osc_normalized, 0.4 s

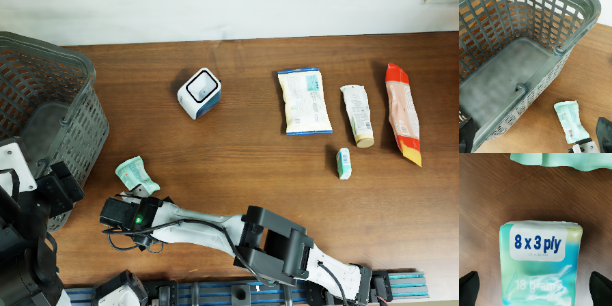R 176 206 33, 19 13 -97, 59 -80 1, 80. L 199 339 375, 73 29 -62, 37 -93 0, 89. Camera 15 30 919, 36 -2 -93, -5 -100 0

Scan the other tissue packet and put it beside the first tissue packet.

[0.007, 0.011, -0.076, 0.000, 0.000, 0.000, -0.65, 0.000, 0.000, 0.000, 0.000, 0.000, 0.000, -0.86]
